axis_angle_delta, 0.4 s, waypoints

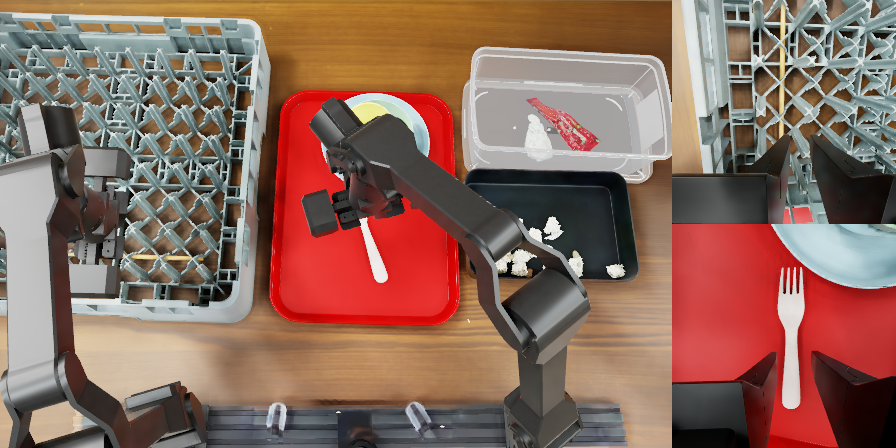R 311 -17 69, 0 1 -100, 29 -96 -1, 24. L 254 328 169, 13 8 -99, 99 -2 13, 14. Camera 26 32 900, 31 0 -95, 0 -100 0

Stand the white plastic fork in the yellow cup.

right position: 0.1 -0.1 -4.6; rotation: -0.68 0.10 0.72 0.4; gripper: 2.5
left position: 0.0 0.0 0.0; rotation: 0.26 0.69 -0.67 0.1; gripper: 1.5
